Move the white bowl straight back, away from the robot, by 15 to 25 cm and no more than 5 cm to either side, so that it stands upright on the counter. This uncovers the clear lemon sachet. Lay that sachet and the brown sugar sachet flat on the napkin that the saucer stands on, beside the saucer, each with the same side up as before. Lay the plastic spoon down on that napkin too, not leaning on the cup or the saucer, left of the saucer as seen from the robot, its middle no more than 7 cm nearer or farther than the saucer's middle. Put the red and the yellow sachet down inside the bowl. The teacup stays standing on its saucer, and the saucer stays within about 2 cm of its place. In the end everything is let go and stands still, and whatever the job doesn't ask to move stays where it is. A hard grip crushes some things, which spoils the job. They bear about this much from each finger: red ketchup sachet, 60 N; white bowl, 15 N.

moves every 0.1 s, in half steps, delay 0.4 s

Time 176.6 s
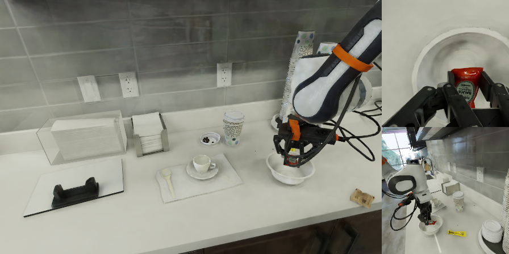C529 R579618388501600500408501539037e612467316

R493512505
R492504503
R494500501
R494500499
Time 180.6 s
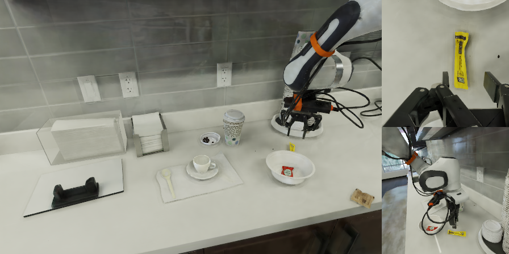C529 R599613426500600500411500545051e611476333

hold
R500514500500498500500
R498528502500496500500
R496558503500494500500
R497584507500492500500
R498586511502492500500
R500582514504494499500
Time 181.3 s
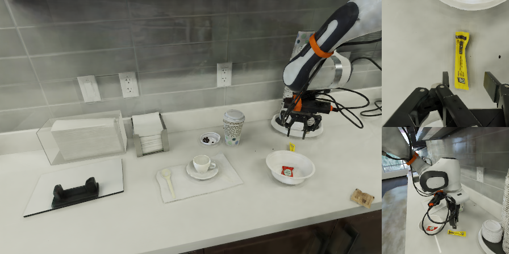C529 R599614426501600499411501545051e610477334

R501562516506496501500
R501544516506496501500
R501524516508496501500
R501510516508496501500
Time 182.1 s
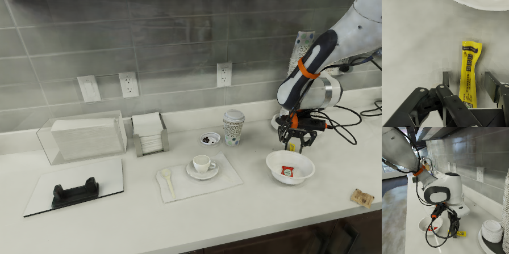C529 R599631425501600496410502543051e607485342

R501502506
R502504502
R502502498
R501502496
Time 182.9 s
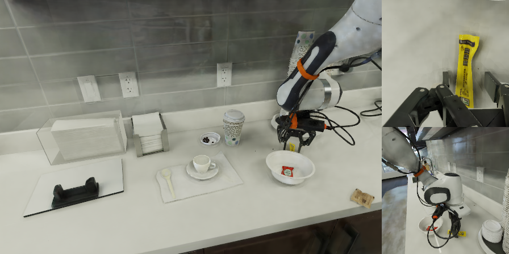C529 R598631428500600500409500542051e607486342

R500496498
R500496498
R500496498
R500496498
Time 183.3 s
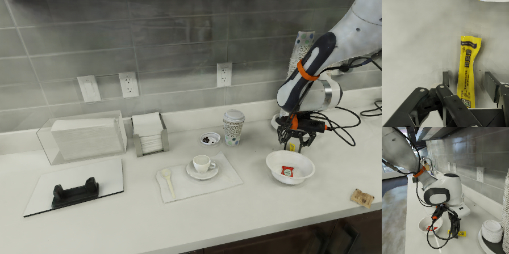C529 R599631427500600500409501542051e607486342

R500496498
R500496498
R500496498
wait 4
R500500500498500500460
R500502500500500500460
R500502500500500500460
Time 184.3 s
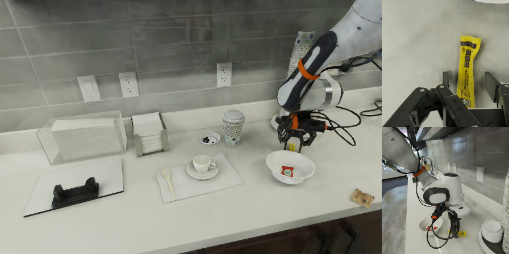C529 R599631427500600500409500542051e607485342

R500502500500500500462
R500502500500500500472
R498500500500500500481
R498486500500500500483
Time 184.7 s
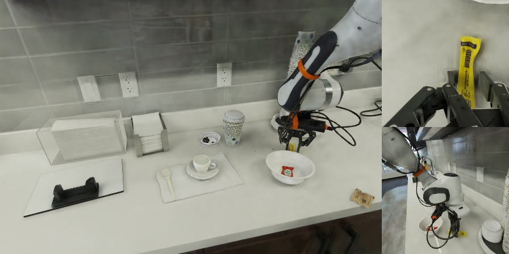C529 R599631427500600500409500542034e607485342

R498472500500500500483
R500440500500500500483
R502412498
R505392491
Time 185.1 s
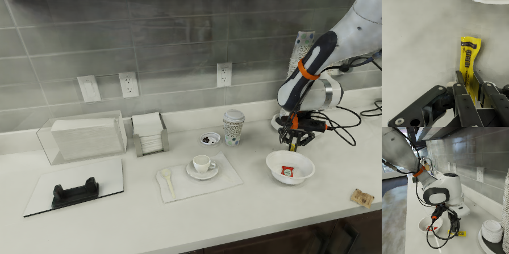C529 R599631427500600500409500542017e607485342

R506382487495500497490
R496398462495486495490
R484418438495474495490
R460458391497446492490
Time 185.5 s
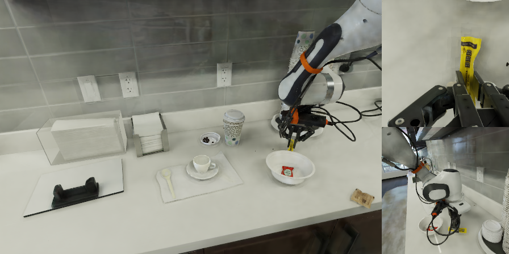C529 R598624429498600501409498542017e608482339

R442488355497422492490
R433506341497412494490
R434512345501412496490
R449508373504424497490
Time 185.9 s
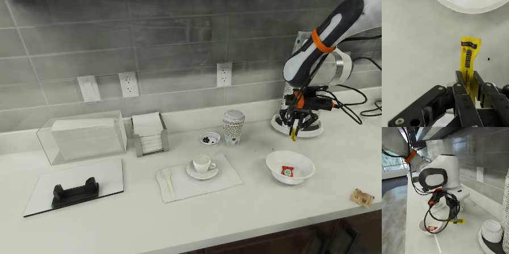C529 R595610426498600501406498533017e612474331

R461504395504434499490
R476498429504452499490
R487496456504466499490
R497494480504480499490
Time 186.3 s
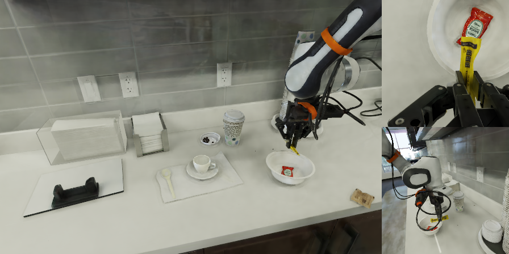C529 R584611404500600498400500492017e614469321

R501494496506488497490
R503496504506494497490
R503496506
R501496506
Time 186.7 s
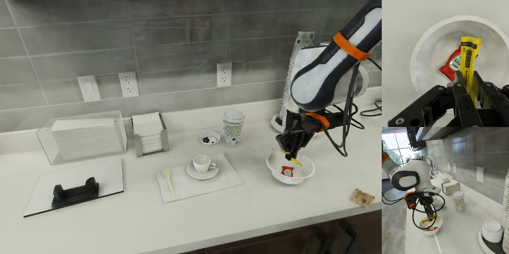C529 R579612391500600498405499468017e616466316

R501496508
R501496506
R503498504
R503498504
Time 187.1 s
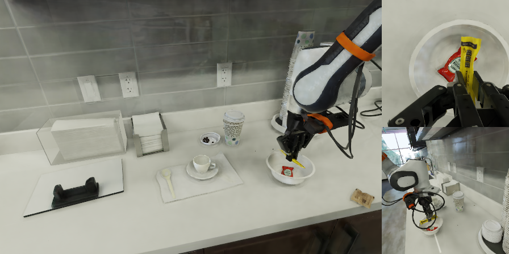C529 R579612390500600498406499465017e617466315

hold
hold
hold
hold
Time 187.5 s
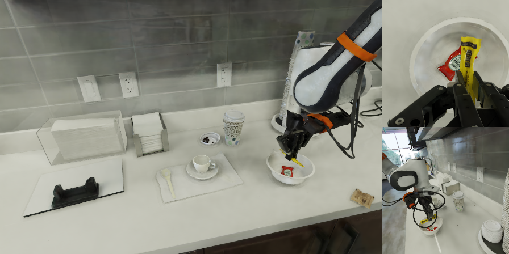C529 R579611391500600500407500463017e617466315

hold
R500516500
R502530502
R502552502
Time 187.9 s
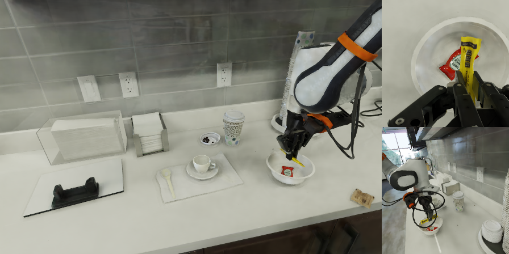C529 R579611391501600500407501464017e617466315

R500572502
R499572504
R497566505
R493546505
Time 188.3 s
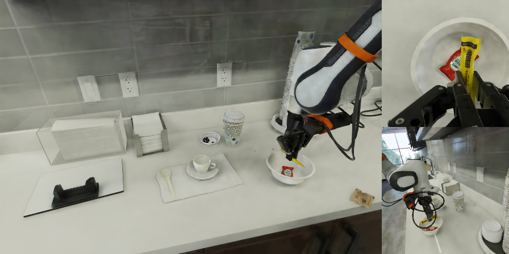C529 R579612391501600501406501465017e616466315

R491530506
R489518508
R489512510
R489510510
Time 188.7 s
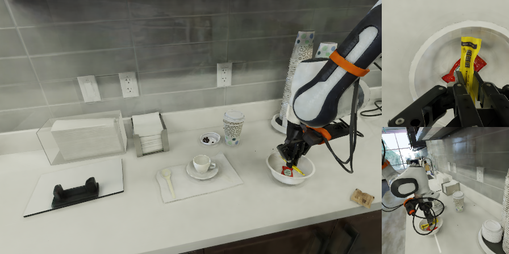C529 R580620391502600501406502466017e612468319

R489510510
R493510509
R497510509
R501508504
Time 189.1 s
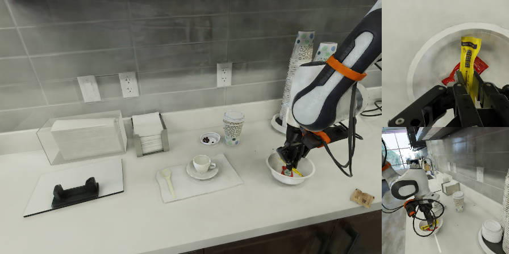C529 R580621390502600501406502466017e611469321

R500504502
hold
hold
R500496498
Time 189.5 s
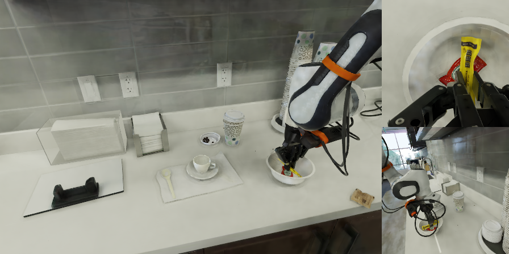C529 R579623391501600500406501465017e611470322

R502496498
R502496498
R502496498
R502496498
R502496498
R502496498
R502496498
R502496498
R502496498
R502498498
R501498496
R501500496
R501500496
R501500496498500500519
R503500495498500500519
R501500496498500500519
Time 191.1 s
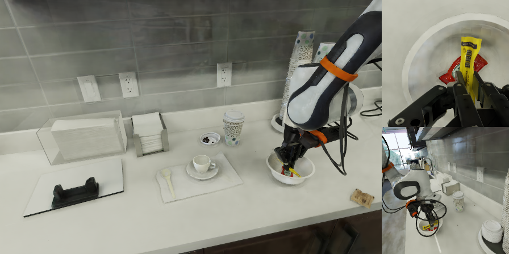C529 R579623392501600500407501464017e610470322

R501498496498500500511
R499486496
R500474498
R495440497
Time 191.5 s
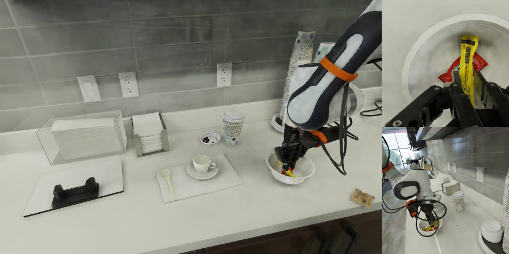C529 R579623392501600500406501465029e610470322

R493408493
R481398481509490482505
R469398469517482465505
R449434450530474446500
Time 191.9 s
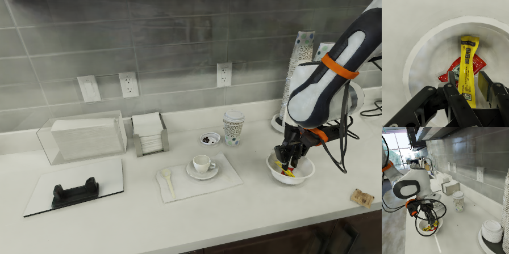C529 R579621391500600499406500465036e612469321

R433470440538468435500
R432506444542468434500
R432528454545468440500
R440540477541474451500
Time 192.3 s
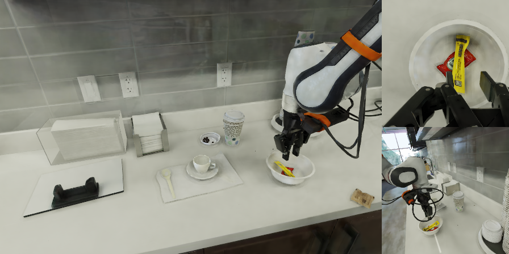C529 R577608389510599502410510458041e616465313

R444546493538478459500
R455542507530484471500
R461536512523490480500
R468526517516494489500
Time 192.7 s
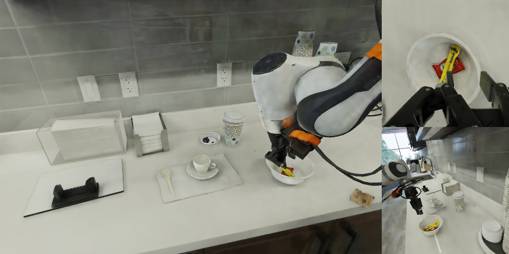C529 R568606376540587527430549447041e611465307

R475518518511496494500
R477512518510498496500
R478510516508498499500
R478510514508498499500
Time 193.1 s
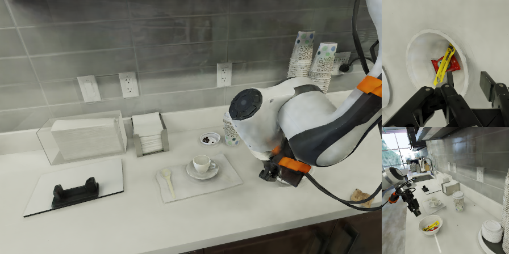C529 R565610374548579538440561448041e602468308

R480510513508498499500
R481512509508498499500
R487510506
R492506503
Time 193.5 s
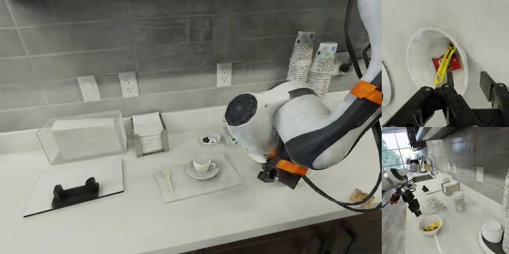C529 R564610375549578539442563449041e600469309

hold
hold
R502496500
R504496499
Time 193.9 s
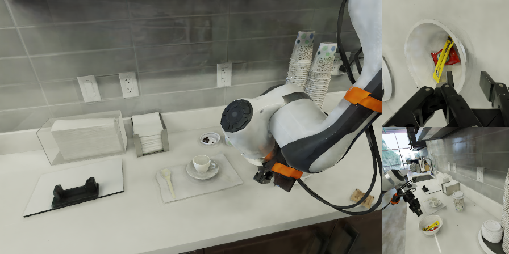C529 R562612376549576542443565450041e597470310

R504496499
R504496499
R504496499
R504496499
R504496499
R504496499
R504496497
R504498497
R506500497
R506500497
R504502497
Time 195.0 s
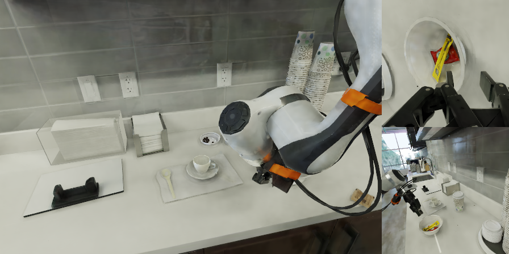C529 R561612377550576542443565451041e597471310

hold
hold
hold
hold
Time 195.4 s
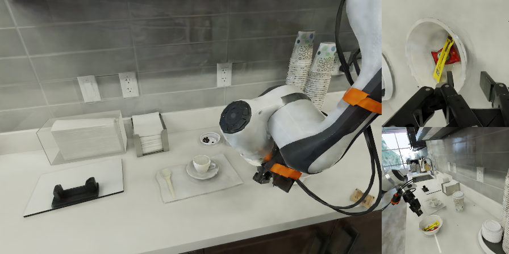C529 R562611376550576542442565451041e597471310

R505512507
R512524512
R522544523
R529562528
R529576532
R530582534
R521572527
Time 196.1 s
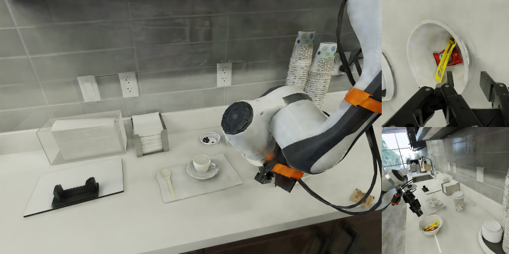C529 R564612377550575543444566450041e597471311

R514560522
R501542516
R492530511
R487522510
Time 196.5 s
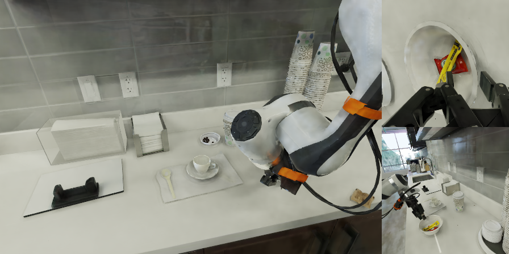C529 R570620382550575543444566450041e595473314

R485518509
R485518509
R485518509
R487516510
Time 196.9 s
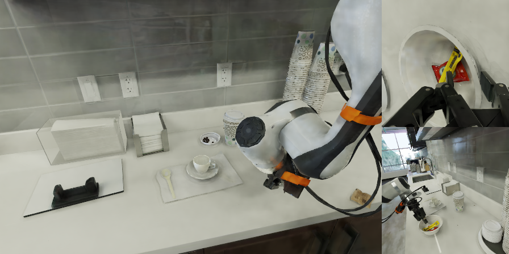C529 R572623382550575542444566450041e593475316

R493514507
R497508507
R498504502
hold
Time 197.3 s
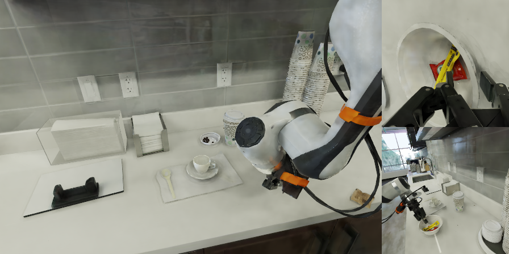C529 R571624383550576542443565450041e592476316

hold
R502496498
R502496498
R502496498
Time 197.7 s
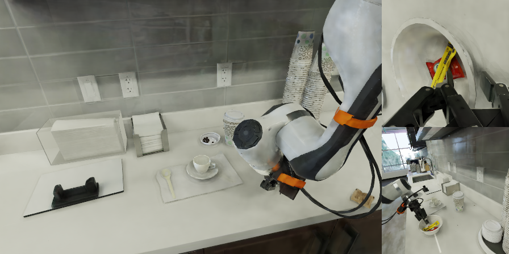C529 R570626384549576542443565450041e591477317

R502496498
R502496498
R502496498
R502496498
R502496498
R502496498
R502496498
R502496498
R502498498
R504498497
R504500497
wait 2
R500498500498500500470
R500498500498500500470
R500498500498500500473
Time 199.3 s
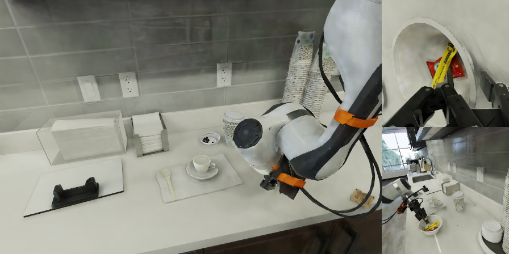C529 R570625384549576542442565450041e591477317

R500500500498500500483
R500500500498500500492
hold
R500492498
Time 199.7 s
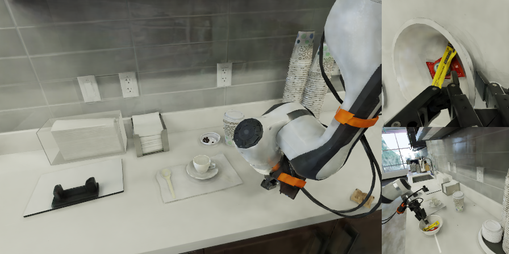C529 R570625384549576542442565450024e591477317

R500484498
R500468498
R500454498
R501454496
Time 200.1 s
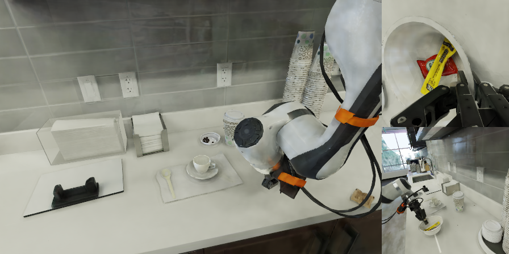C529 R571625384549576542442565451011e592476317

R505458493
R509472492
R509484492499502494500
R509492492499504494500
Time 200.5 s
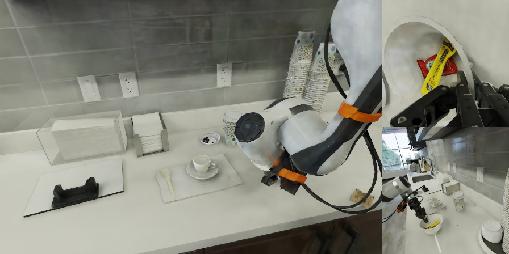C529 R569621385547577543442564450011e594474316

R507494493499504494500
R507494495499504494500
R505494495499502494500
R501494496
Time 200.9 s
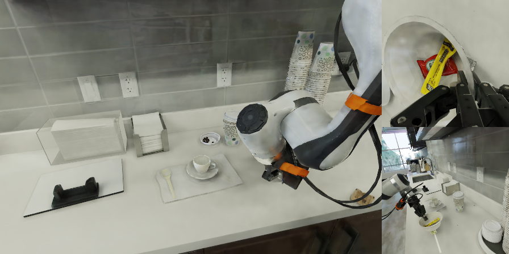C529 R570618384547577543441563449011e597472314

R498496498
R496496501
R496498503
R497500505
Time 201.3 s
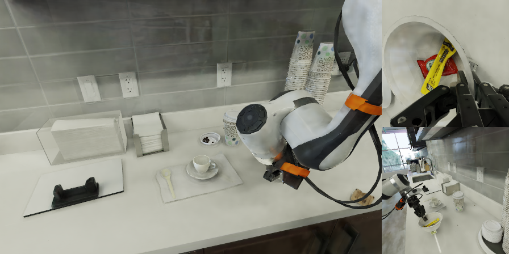C529 R571618384549577542442564450011e597472314

R497500505
hold
hold
hold
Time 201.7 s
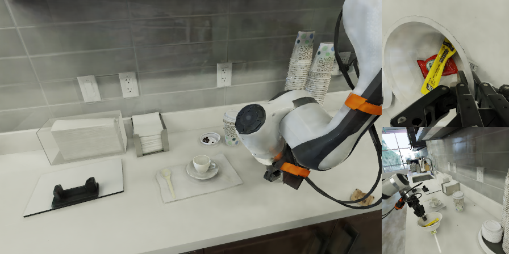C529 R571617383549577542442564450011e597472314

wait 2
R498504512
R494502525498500502500
R486504561497500505500
R481506594493502507500
R474510626492502511500
R467516645490500514500
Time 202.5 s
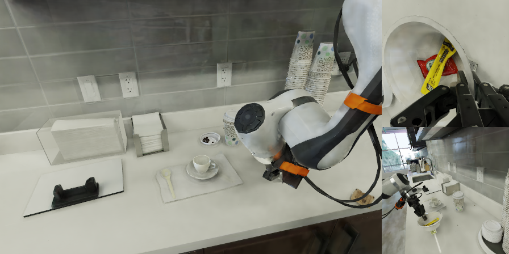C529 R570617384549577542442564450011e597472314

R462520654488498516500
R458524655488498516500
R459534636490498514500
R461542620492498513500
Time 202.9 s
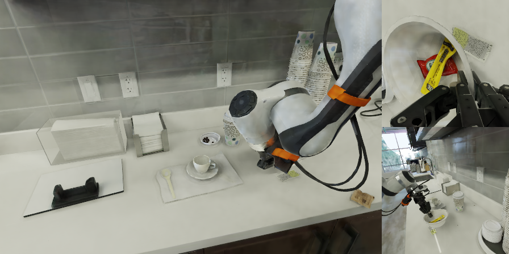C529 R568614396548579539440562449011e597474318

R465558583495496509500
R470568554497496507500
R476564528499498506500
R480554515499498506500
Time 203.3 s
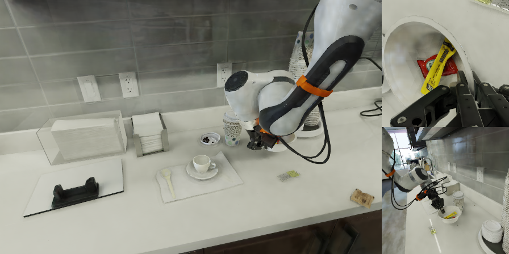C529 R565614416543584534436555446011e595480327

R486538510501498506500
R487524510501498506500
R489518510501500506500
R489514510501500506500
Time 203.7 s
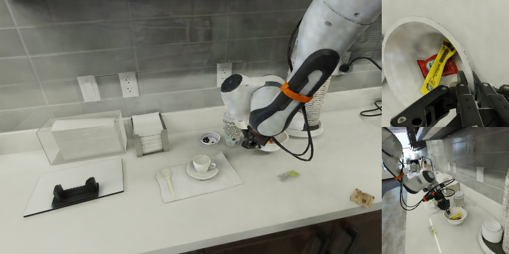C529 R562621423542585533436553444011e592486333

R491514508501500506500
R493516507
R495516505
R497512505
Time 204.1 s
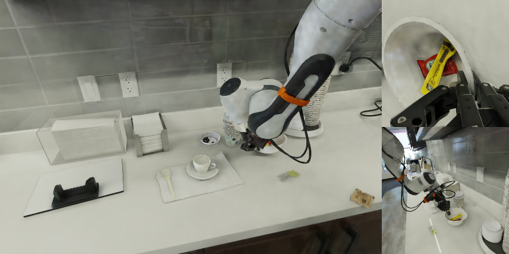C529 R562623424542585533436553444011e590488334

R496506503
hold
hold
hold
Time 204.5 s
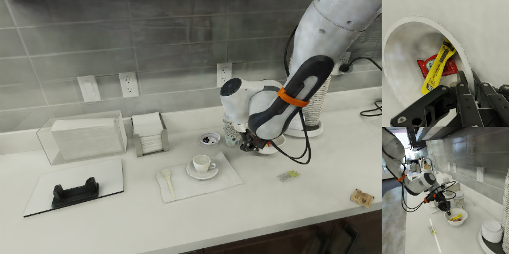C529 R561624425540586533435551444011e590489334

hold
hold
hold
R502498498502500500527
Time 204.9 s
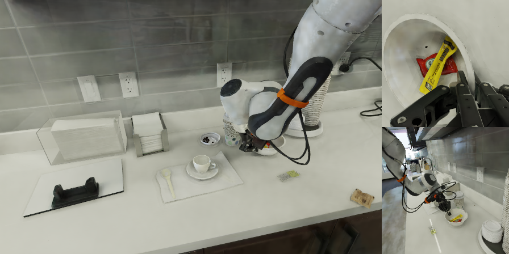C529 R561625425539586533435551444011e590489335

R502498498502500500527
R502498498502500500524
R502498498500498500515
R497486494500498500506
R492474489
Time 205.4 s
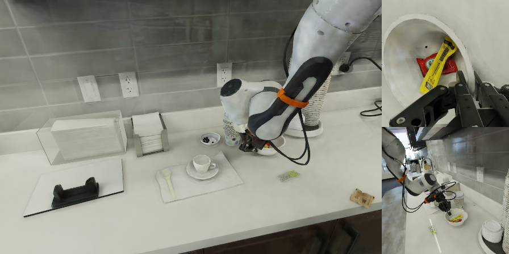C529 R560625425539586533435551444018e590489335

R485444470500502500526
R482414452498506500526
R533424420493534507524
R587444388486562514515
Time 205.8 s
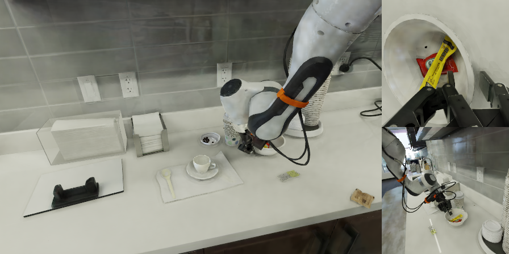C529 R560624425539586533434551444038e590489335

R635472371483580521506
R660490364484590525500
R668498363486592529500
R664500362491592532500
